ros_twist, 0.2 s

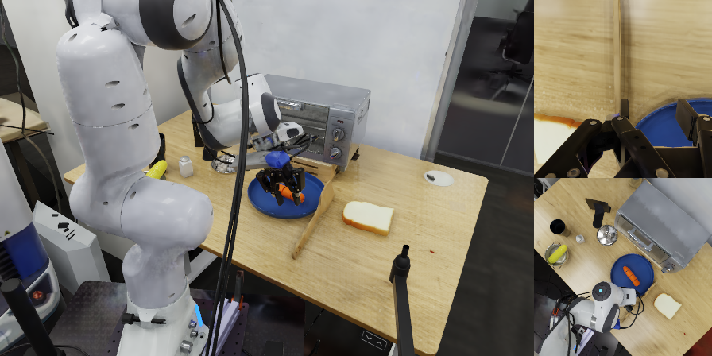R 344 -236 90, -15 -32 -94, 37 86 -35, 51. Camera -505 -272 736, 82 9 -56, 11 -99 0

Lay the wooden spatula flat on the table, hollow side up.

twist: {linear: {x: -0.031, y: -0.045, z: -0.002}, angular: {x: -0.04, y: 0.02, z: 0.05}}
gripper: {position: 0.050}
